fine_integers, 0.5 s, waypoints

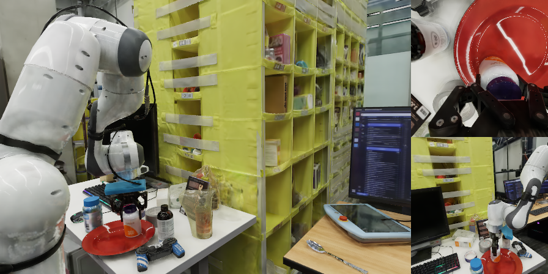R 446 245 70, 4 0 -100, -63 78 -3, 64. Camera -182 -480 496, 85 51 -13, 51 -86 -4
44613,24463,6984,-10386,29226,-276,6423

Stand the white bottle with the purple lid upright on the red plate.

43856,24649,6840,-10666,29521,11,2393
